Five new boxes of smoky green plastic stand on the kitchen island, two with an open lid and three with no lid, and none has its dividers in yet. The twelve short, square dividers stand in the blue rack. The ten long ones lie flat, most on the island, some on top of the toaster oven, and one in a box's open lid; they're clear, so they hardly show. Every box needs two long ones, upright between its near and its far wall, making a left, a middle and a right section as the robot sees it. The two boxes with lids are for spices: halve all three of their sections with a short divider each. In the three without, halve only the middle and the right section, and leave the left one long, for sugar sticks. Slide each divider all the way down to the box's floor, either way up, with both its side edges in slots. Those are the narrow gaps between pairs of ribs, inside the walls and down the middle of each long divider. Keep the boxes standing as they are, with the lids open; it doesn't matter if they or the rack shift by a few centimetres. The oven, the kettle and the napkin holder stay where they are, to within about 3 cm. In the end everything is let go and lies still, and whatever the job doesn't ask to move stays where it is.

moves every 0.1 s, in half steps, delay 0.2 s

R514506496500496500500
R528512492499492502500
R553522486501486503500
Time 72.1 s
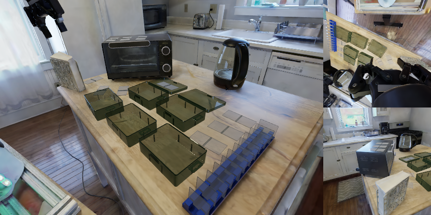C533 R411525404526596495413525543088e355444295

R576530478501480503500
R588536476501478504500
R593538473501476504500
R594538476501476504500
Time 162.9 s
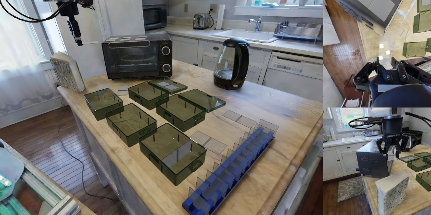C533 R401542460503600499546498411050e382440347

R496474455505556504490
R496484455505556504490
R498492455505556504490
R497496457506556502490
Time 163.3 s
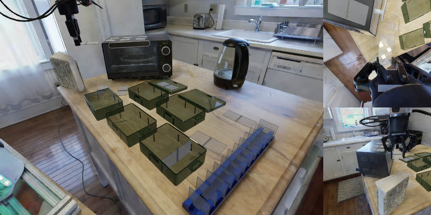C533 R403541454502600498520497402050e381438343

R498500461508556502490
R499500464508558501490
R500500466510558501490
R500500466510556501490
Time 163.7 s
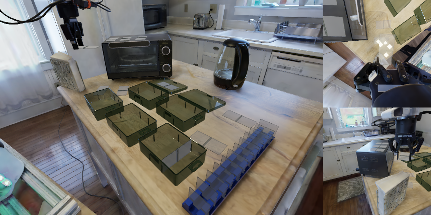C533 R405544446502600496491496400050e380437339

R500500468510556501490
R502504467510556501490
R502506469510556501490
R503512470510556501490
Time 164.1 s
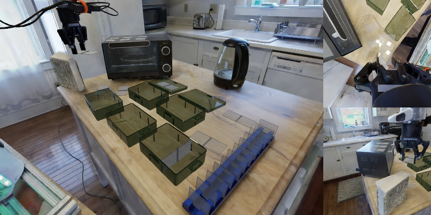C533 R408548440501600495463496407050e379437336

R503518470510556501490
R503528470511556499490
R503536470509556499490
R503542470509556499490
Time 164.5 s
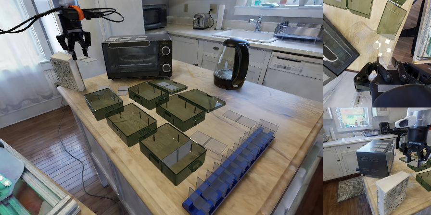C533 R410553434500600496439497421050e379437334

R505544470509558499490
R505546472509558499490
R507546473509556499490
R506548475509556499490
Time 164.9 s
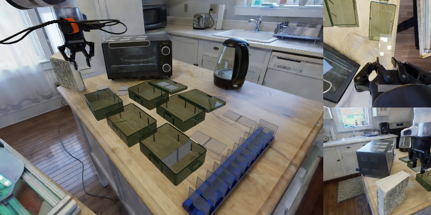C533 R412563427500600496419498442050e379436333

R507550477508556501490
R508550482508556501490
R509546486508550501490
R506536494508540501490
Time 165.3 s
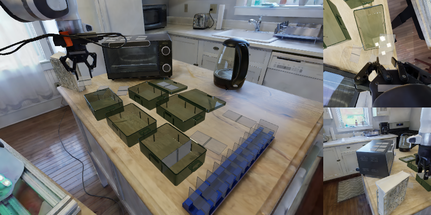C533 R414572421500600496406499466050e380437334

R504528499508534501490
R503520503509530499490
R503516505507526498490
R502512507507522498490
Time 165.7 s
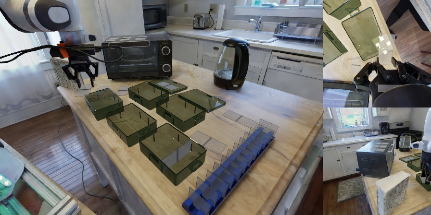C533 R415579417500600497401499484050e381437336

R503508509506518500490
R505502512506512500490
R503502516506508500490
R503504518507506498490
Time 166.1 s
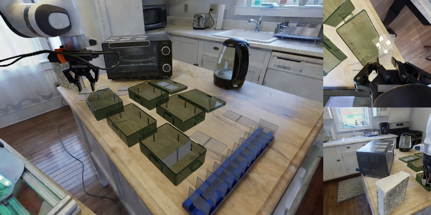C533 R416582415499600497400499493050e382437337

R500506519507504498490
R500506519507504498490
R500502519
R500498519
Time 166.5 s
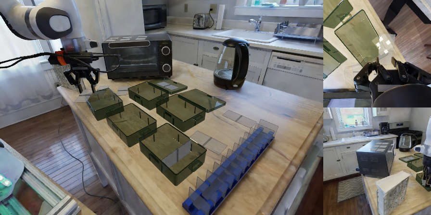C533 R416583415499600498400499495050e383437338

R500498519
R500498519
R500500515
R498500512
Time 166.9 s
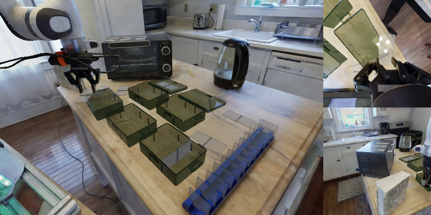C533 R416583416500600499400500496050e383438338

R496500507
R496500505
R494500504
R495500503
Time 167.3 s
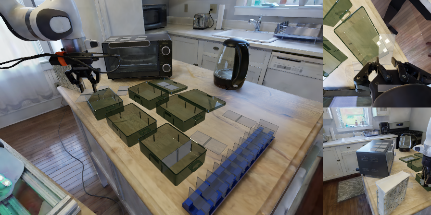C533 R416583417501600501400501496050e383438339

hold
hold
hold
hold
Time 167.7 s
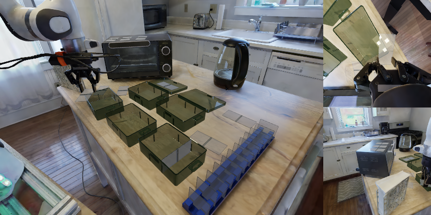C533 R416583417501600501400501496050e383438339

R500498500497500501516
R500498500497500501516
R500498500497500501516
R501496503499500502507
R501494503
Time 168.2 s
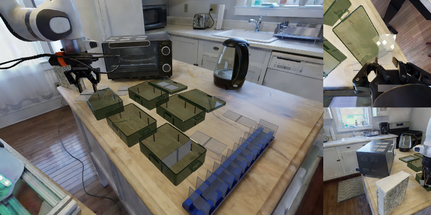C533 R416584417500600500400500496066e383438339

R502494501
R501494498
R501496496
R501496496
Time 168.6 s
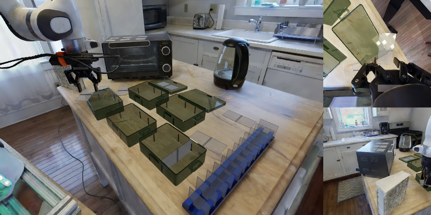C533 R416584418500600500400500497066e384438340

R501498496
R501498496
R501494496500500494500
R500492494499502489500
R501490492501506484500
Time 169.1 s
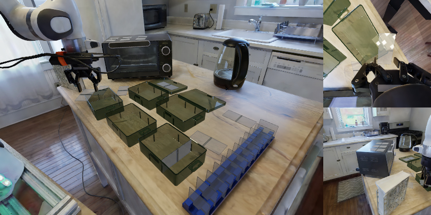C533 R416584418500600500400500497066e383438339

R499488489500508479500
R495488488502508475500
R491486489503506472500
R491486489503504470500
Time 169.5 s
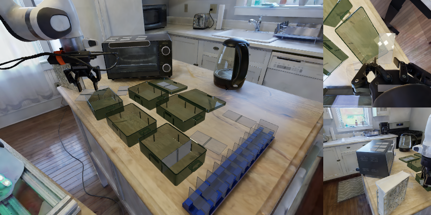C533 R416583418506600499400506498066e382438339

R490486491504502468500
R490486491506502468505
R489488490506502468505
R489490488504502468500
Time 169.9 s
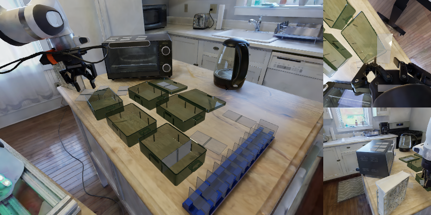C533 R414581418520598498402520499068e380437337

R489492488503502470500
R491494489503502470500
R493496489503502470500
R495496490504502468495
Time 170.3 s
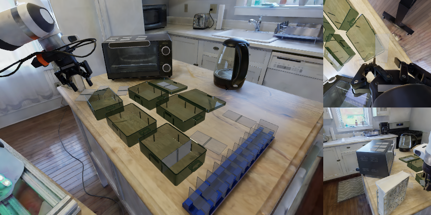C533 R411580418535594499406535499071e377437336

R494498492504502468495
R494500494504500468493
R494504498503500470500
R493508502505500472492
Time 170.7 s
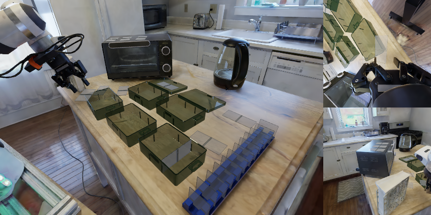C533 R411579416548588498412548499066e376437336

R492512506505500472500
R491518510503500465489
R490524511503498457492
R493528515503498459486
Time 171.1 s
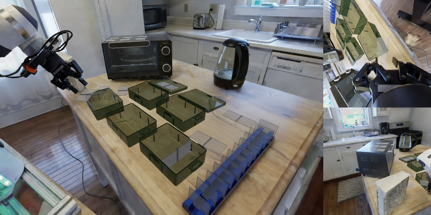C533 R411578415562579498421562500056e375438340

R497534516505498464492
R503534518505498477489
R507534517504498487494
R508530515504498493500
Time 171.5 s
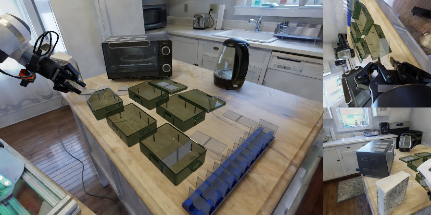C533 R412580415577564498436577499040e378440348

R508524513
R511524512
R508520509
R506520508
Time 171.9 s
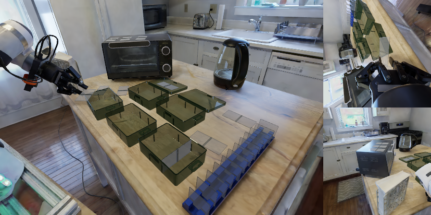C533 R414581415579561498439579499036e381442353

R501518509
R499518508
R498516508
R498516508
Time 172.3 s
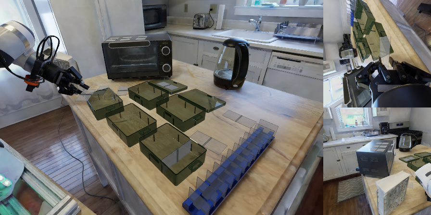C533 R415582416580561498439580500036e381442354

R498516506
R499514504
R499510502
R497506501
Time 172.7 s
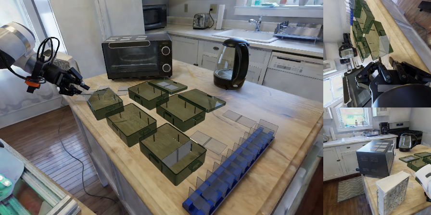C533 R415583416580560500440580500036e382442355

hold
hold
hold
hold
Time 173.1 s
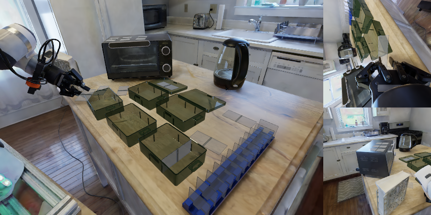C533 R415584416579561500439579500036e383443356

hold
R501496498
R501496498
R501496498
R501496498
R501496498500500500469
R500494500500500500469
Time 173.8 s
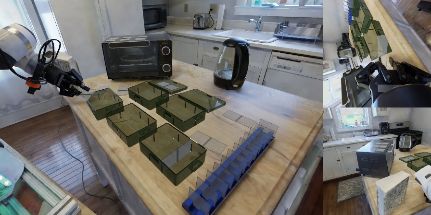C533 R414584417579561500439579500036e383443355

R500484500500500500468
R499474497500500500477
R500472494497500501485
R498480487494500504491
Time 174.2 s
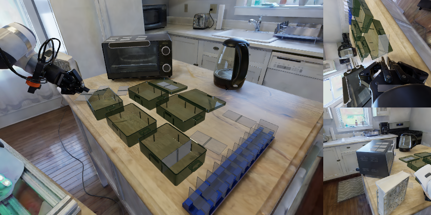C533 R415581418580560501440580502009e382442354

R500488481494500506500
R504488480492500504500
R511478478492502504500
R511472478494504504500
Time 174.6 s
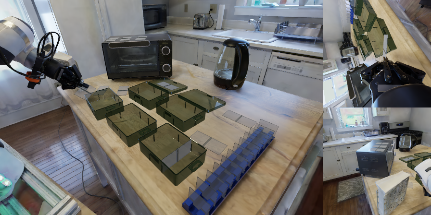C533 R416578418579561502439579502002e379440349

R529468461496510511498
R547466446497514516498
R551470441497514516498
R559474435498514518498
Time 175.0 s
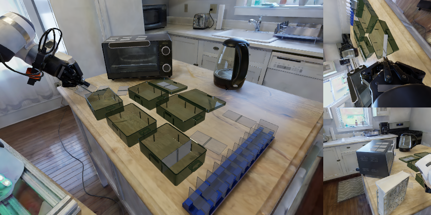C533 R420575416576564498436576504002e378439344

R559482429498516520498
R562486423499518523498
R547490438499514516498
R547492439501514517498
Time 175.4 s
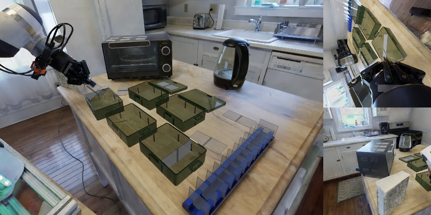C533 R430572407569572492429570510002e375437335

R547496438500516519498
R556496430501518523498
R546496443500514519498
R548496442502514520498
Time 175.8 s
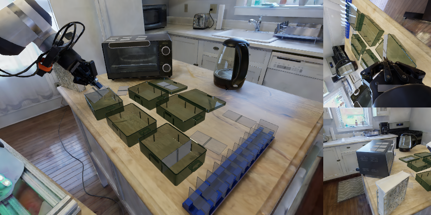C533 R439571399562578488425563518002e374436329

R549498440504516520498
R556500432503518522498
R543500445502514520498
R545502445502514520498
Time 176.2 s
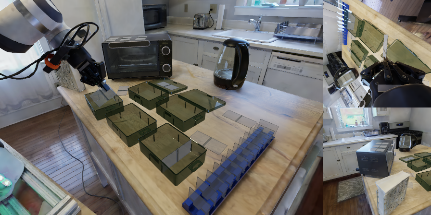C533 R448570392553583485421555527002e374436325

R546502443504516520498
R556502436505518523498
R546502450504514520498
R549500451507514519498
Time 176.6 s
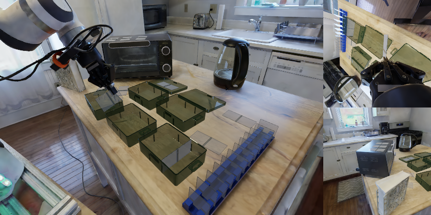C533 R457570383544588483419547536002e376436323

R553502452506514521498
R562502444508516521498
R552504456505512518498
R554508456507514519498
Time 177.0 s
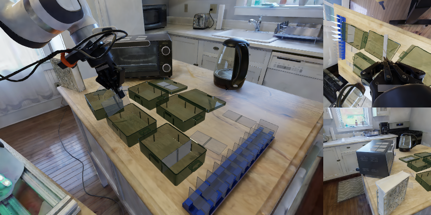C533 R465569375535593485419538545002e377436321

R556512457506514521498
R567514450507516523498
R557514460504512520498
R560516458506514521498
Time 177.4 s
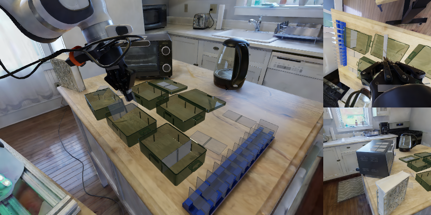C533 R473568367526596488421529554002e380436320

R562516457508516521498
R569516449509518524498
R556516457504512520498
R556518455504512520498
